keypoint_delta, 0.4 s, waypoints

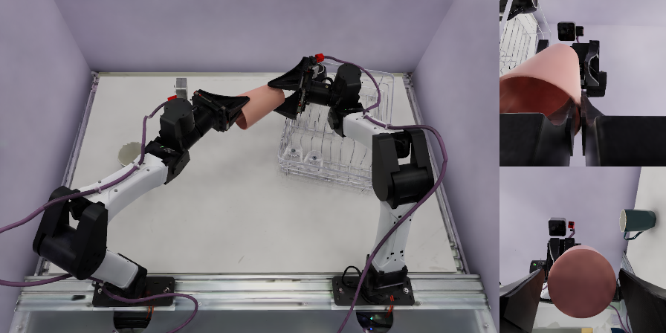R 64 707 611, -97 0 26, -1 100 -2, 82. L -14 668 557, 59 8 80, 5 -100 6, 5. Camera 968, 0 87 49, 100 -1 0

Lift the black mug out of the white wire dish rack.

R549495534509509542533516564 L460477508513564480504551476
